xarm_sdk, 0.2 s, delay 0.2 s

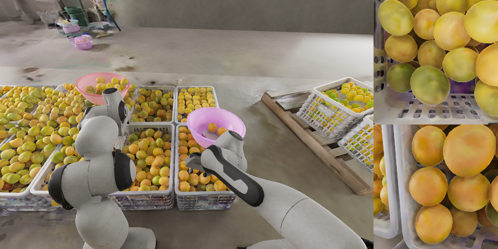R 301 17 359, -16 47 -87, 4 -87 -48, 69. L 580 474 352, 4 0 -100, -100 -8 -4, 78. Camera -69 64 1083, 69 3 -72, 6 -100 1
right.set_servo_cartesian([300.7, 17.4, 359.3, -150.8, 7.1, 6.7])
right.set_gripper_position(753)
left.set_servo_cartesian([579.9, 474.0, 352.2, -177.5, -0.2, -85.5])
left.set_gripper_position(850)

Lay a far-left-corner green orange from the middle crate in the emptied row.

right.set_servo_cartesian([289.5, 23.8, 349.3, -148.6, 7.4, 6.5])
right.set_gripper_position(748)
left.set_gripper_position(845)
